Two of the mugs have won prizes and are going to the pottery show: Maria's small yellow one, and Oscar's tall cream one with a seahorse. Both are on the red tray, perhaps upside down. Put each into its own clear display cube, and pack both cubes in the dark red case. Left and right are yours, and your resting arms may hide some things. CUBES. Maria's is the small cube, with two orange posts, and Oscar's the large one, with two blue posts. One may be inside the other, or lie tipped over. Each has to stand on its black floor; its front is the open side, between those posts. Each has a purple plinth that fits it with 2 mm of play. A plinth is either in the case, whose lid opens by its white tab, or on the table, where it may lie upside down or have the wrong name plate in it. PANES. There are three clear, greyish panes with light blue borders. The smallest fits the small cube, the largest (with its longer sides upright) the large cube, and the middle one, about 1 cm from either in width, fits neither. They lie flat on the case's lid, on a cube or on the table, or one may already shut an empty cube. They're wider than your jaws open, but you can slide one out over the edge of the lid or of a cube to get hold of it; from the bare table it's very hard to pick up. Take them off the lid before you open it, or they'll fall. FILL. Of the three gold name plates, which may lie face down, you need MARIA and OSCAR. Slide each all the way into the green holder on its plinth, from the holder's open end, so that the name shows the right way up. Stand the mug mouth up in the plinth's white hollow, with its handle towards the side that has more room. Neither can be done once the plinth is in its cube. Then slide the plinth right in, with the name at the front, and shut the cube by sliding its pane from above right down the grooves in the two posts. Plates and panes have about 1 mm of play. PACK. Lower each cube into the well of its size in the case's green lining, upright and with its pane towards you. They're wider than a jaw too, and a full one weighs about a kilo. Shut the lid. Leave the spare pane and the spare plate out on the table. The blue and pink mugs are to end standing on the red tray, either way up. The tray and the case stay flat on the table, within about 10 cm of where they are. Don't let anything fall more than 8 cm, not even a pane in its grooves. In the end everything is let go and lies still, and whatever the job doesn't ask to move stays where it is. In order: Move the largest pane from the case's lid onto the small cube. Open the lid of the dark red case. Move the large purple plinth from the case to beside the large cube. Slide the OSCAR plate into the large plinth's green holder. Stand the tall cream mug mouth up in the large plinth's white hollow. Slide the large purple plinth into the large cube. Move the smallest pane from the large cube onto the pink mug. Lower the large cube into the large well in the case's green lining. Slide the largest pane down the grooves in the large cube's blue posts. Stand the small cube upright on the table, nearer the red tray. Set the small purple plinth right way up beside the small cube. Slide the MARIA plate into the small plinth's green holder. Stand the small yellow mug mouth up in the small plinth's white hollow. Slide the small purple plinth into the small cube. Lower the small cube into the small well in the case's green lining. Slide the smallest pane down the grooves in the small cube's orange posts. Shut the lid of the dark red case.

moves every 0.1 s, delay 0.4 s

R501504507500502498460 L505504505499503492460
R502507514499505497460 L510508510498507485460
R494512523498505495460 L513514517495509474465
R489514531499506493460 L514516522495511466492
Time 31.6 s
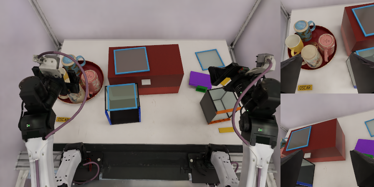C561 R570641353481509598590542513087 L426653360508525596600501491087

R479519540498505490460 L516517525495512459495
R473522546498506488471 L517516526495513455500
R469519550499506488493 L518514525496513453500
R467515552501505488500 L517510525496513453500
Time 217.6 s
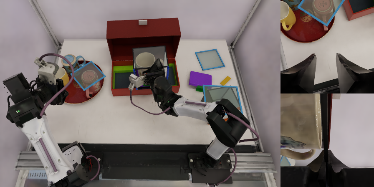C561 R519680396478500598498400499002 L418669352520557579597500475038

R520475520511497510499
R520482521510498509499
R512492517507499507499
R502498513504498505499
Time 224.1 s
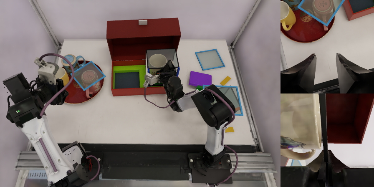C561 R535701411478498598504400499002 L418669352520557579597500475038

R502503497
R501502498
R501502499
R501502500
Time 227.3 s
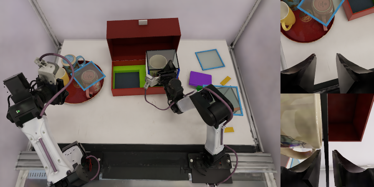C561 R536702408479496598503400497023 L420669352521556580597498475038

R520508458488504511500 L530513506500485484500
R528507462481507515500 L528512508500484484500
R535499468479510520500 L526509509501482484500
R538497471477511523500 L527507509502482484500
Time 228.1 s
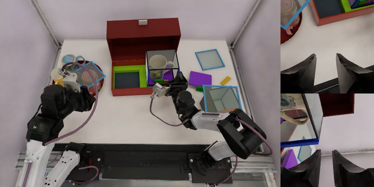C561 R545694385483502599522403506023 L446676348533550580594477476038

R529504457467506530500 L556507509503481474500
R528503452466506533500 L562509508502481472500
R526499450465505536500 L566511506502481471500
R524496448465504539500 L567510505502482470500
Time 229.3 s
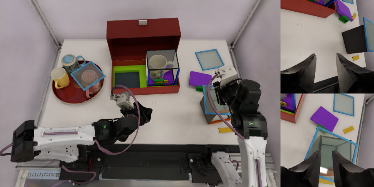C561 R581672351490548587594477524023 L509697341541534585572431493038

R500499499495494507500 L567492503501485464500
R496499501497493504500 L565493504501485463500
R493498502499493503500 L564493506501484461500
R493497502500493502500 L562492508501484459500
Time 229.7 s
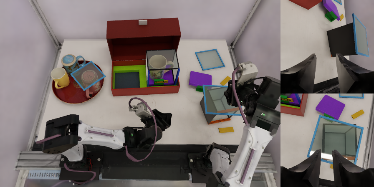C561 R586669346487555582598495519023 L529704339541527587559419497038

R494497503501494502500 L554491508501485463500
R495496504501494502500 L544491508501487468500
R496497504501495501500 L530488507501489477500
R498498503500497501500 L521487505500492484500
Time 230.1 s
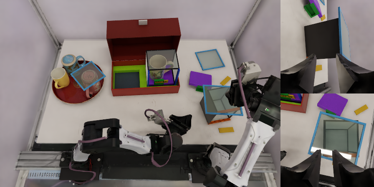C561 R587670345484558580598499520023 L556709339538512592529404501038

L509490504500494492500
L501494502500496497500
L498500502500497501500
L497503501500497502500
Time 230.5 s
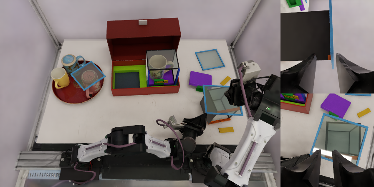C561 R586669346480557580597500524023 L570709341531502595501400501038

L498505501500498503500
L498504501500498503500
L499504501500498503500
L499504500500499503500
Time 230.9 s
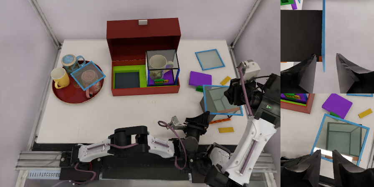C561 R586669346479557579597501525023 L571707341529500596496400502038

L500503500
L500503500
L500502500
hold
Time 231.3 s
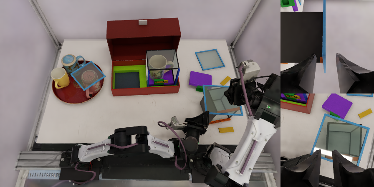C561 R586669346479557579597501525023 L570707342528501596497400502038

hold
hold
hold
hold
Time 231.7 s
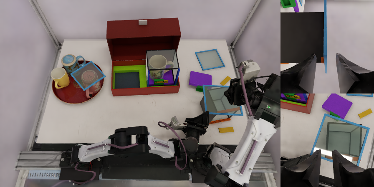C561 R586669346479557579597501525023 L570707342527501596498400502038

hold
L502501508
L505503514500501501500
L506504517
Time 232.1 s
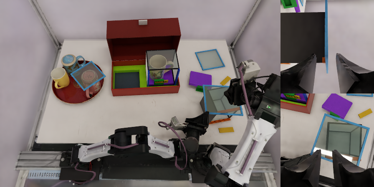C561 R586669346479557579597501525023 L570708342527501596499400502038

L508502518
L506502520
L505502517
L505501515
L505501513
L506500514
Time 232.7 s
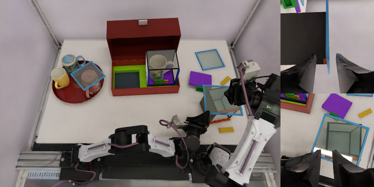C561 R586669346479557579597501525023 L572708344528502596502400501038

L504500513
L503497512500500497500
L503495510500499496500
L503495508500500496500
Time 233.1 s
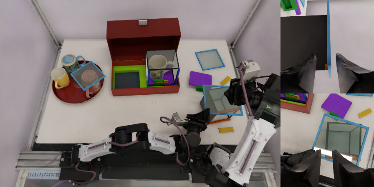C561 R586669346479557579597500525023 L572709347528502596503400501038

L502496508500500496500
L501499508
L500499508
L500499508
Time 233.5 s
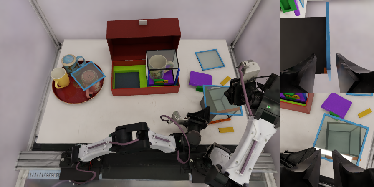C561 R586669346479557579597500525023 L573708348528502596502400501038

L501499507
L500499507
L501499504
L501497501
L501496499
L501496498
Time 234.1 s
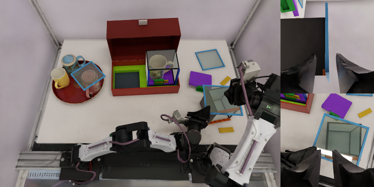C561 R586669346479557579597501525023 L573708349528502596501400501038

L500497499
L500498499
hold
hold
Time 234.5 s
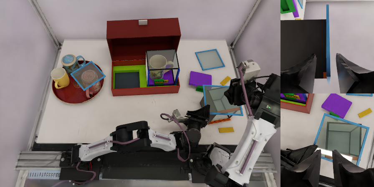C561 R586669346479557579597501525023 L573708350528501596500400502038

hold
L500499499500500501462
L500499499500500501462
L500499499500500500476
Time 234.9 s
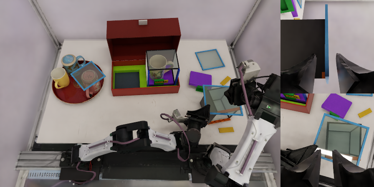C561 R586669346479557579597501525023 L573708350528501596499400501038

L500500499500500501495
L500500499500500501495
L500500499500500501495
hold
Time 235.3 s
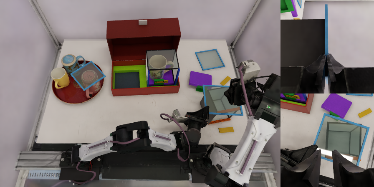C561 R586669346479557579597501525023 L573708350528501596498400502006

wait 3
L499484500500500499495
L498469499501500497495
L499457500503503500495
L500446501505505503495
L499427512514512509495
L498412522522519512495
L494406535526523516495
L491406541529524519495
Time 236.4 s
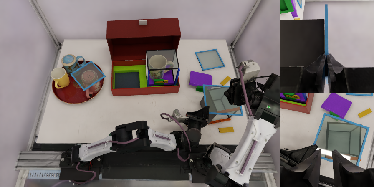C561 R586669346479557579597501525023 L573707350528501596502400501006

L484409537531527521495
L480415527533531523495
L469427517534535526495
L460435512535537526495
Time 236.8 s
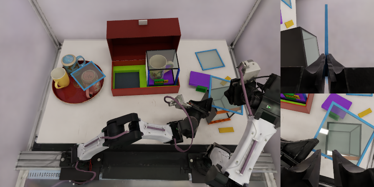C561 R586669346479557579597501525023 L573689361545495589523404482006

R501500501 L447448508534538527495
R502500501500502500500 L439456505534539527495
R499506509498506505500 L433460501534539526495
R496513516495510509500 L431462498533539526495
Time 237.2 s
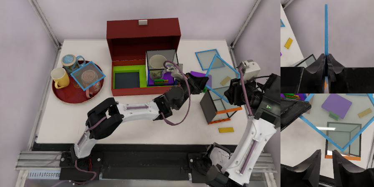C561 R586669346479557579597501525023 L567674373566491574539419456006

R485522528490513519500 L432471498531539526495
R476531534486516527500 L434476502529540527495
R468539541480519535500 L439470501528536522495
R463542545478522539500 L443470501527533519495
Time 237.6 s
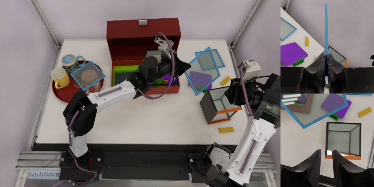C561 R586669347481557580597502522023 L547666383588501548541445427006

R457540545477522543500 L458479503524527516495
R453539545477522545500 L469492508520522514495
R452535543478522544500 L491502512515515509495
R450533543478521544500 L508505515512510505495
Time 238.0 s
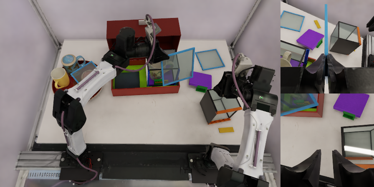C561 R575677358471564571594533508023 L523655389596518520524478405006

R453532538479519541500 L511508514507506501495
R457529533480517538500 L508507513504504499495
R468522524483514530500 L503502506503503498495
R476515517486510523500 L502494502504503497495
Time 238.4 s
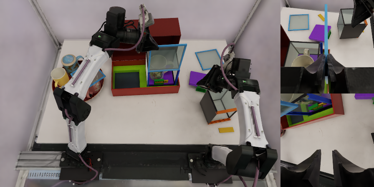C561 R564689369460567563576562482023 L517651394596526509511495401006

R485508508492506515500 L503490500505503496495
R489505501495502510500 L503490500505503496495
R491504497497500506500 L503490500505503496495
R492506495498498504500 L503490500505503496495
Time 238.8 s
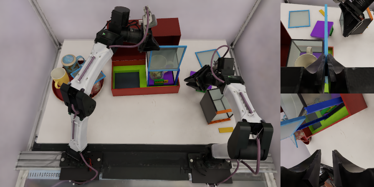C561 R554698379450565557548576456023 L519656397595529508510495401006

R493508494498498502500 L503491500505503496495
R493508493498497502500 L503492500504502497495
R494508493498498501500 L502495501502501498495
R495505495 L500498500
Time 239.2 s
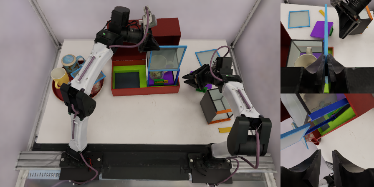C561 R552698382447562557538578450023 L519656397596529507509495400006

R498502498
hold
hold
hold
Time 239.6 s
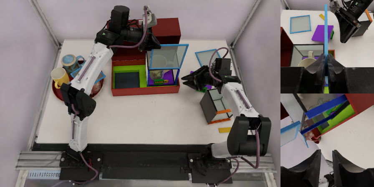C561 R551700381445563555537578449023 L520654397597525506506499400006

hold
hold
L497497499500499500495
L495495498501500500495
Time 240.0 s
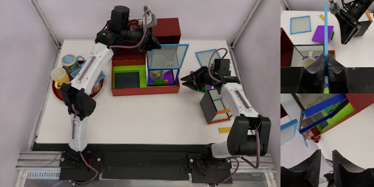C561 R550700380445563555537578449023 L520654398597525506506499400006

L493493498
L491490497503500499495
L489488496503500498495
L488486495504501498495
L489483495505501498495
L491482496506501497495
L492485496505501498495
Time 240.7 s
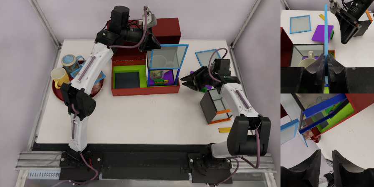C561 R550700380445563555537578449023 L520655398597526506506498400006

L493487496505501498495
L495489497505501498495
L495491498505501498495
L496491498505500498495
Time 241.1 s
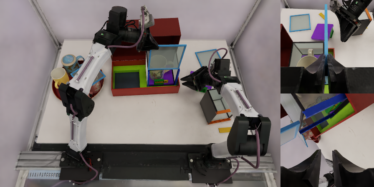C561 R550700380445563555537578449023 L518655398597525506506498400006

L496491498505500498495
L496489498505500498495
L496488498505500498495
L496488498505500498495
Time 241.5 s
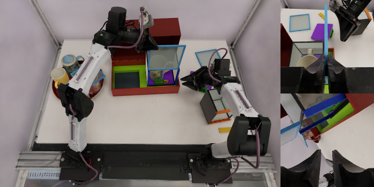C561 R550700380445563555537578449023 L517655397597525505506498400006

L496490498505500499495
L495491498505500499495
L496491498505500499495
L496492498505500498495
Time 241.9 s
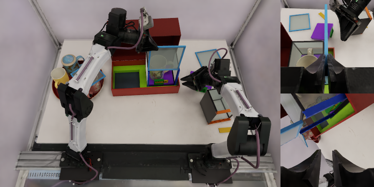C561 R550700380445563555537578449023 L517657397597525505506498400006

L498492498505500498495
L500493498505500498495
L501491498505499498495
L502492497505499499495
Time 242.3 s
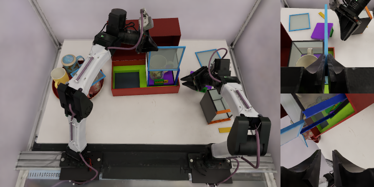C561 R550700380445563555537578449023 L517657397597525505506498400006

L501492497504499499495
L500492498504499499495
L500495500504499499495
L500498500503499499495
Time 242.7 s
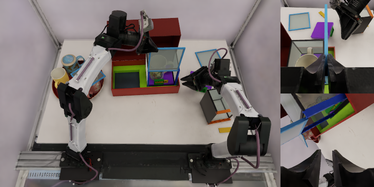C561 R550700380445563555538578450023 L517659398597525505506498400006

L501501501
L501503501501499500495
L502506502
L502509503500499502495
